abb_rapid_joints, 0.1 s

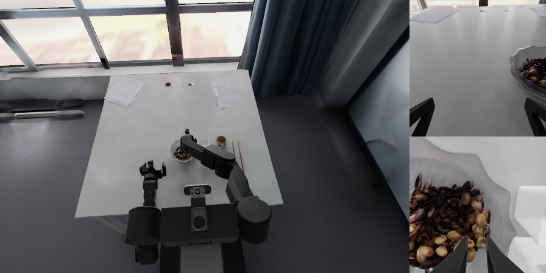R joints -60 -8 80 -41 -65 -45 67, 560 37 61, 18 -8 -98, 8 -99 10, 20. L joints -6 -8 4 107 7 -2 -32, 433 254 125, 94 0 -34, -1 -100 -3, 99. Camera -176 -9 1321, 55 -3 -83, -6 -100 0
T_ROB_R: MoveAbsJ [-60.0,-8.1,79.5,-40.7,-65.1,-44.9,67.1], vmax, fine, tool0;
T_ROB_R: g_MoveTo 20.4;
T_ROB_L: MoveAbsJ [-5.9,-8.0,3.5,107.0,7.1,-2.2,-31.5], vmax, fine, tool0;
T_ROB_L: g_MoveTo 99.2;

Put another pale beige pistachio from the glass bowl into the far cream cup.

T_ROB_R: MoveAbsJ [-59.5,-8.7,79.0,-38.8,-65.6,-43.9,66.3], vmax, fine, tool0;
T_ROB_R: g_MoveTo 19.4;
